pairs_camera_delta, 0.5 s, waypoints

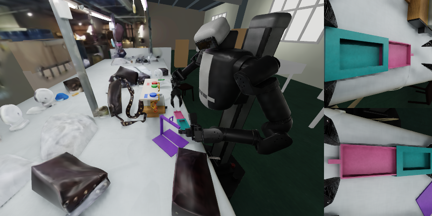R 144 -10 1183, 9 99 -6, -99 8 -12, 53. L 186 174 970, -11 7 99, 99 -9 12, 79. Camera 662, -1 -86 -52

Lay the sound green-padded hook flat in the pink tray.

R: position x=-107 y=-111 z=-32 rotation rx=-2.7 ry=-21.4 rz=-6.9 grip=+1 | L: position x=+0 y=+0 z=+0 grip=-9
